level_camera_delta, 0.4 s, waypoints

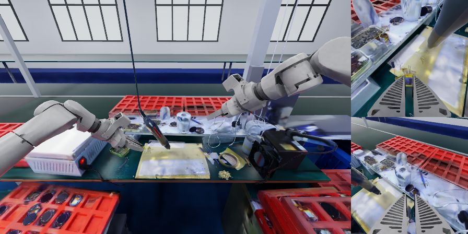R 161 323 547, -40 71 58, 82 0 57, 19. L -176 492 536, 54 76 35, 52 3 -85, 18. Base. Camera 539, 0 51 86, 100 0 0

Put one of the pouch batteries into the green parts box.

R500500500500500500501 L460481505500485498495 B500500500
